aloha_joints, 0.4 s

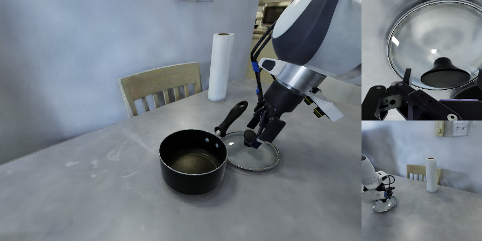R joints 4 23 3 -133 57 170 -85, 559 44 54, 28 20 -94, -58 82 0, 88. Camera 383 450 356, 65 -55 -52, -65 -76 -2
[0.072, 0.403, 0.059, -2.325, 0.993, 2.966, -1.476, 1.00]

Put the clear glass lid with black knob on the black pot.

[0.068, 0.427, 0.070, -2.307, 1.003, 2.979, -1.490, 1.00]
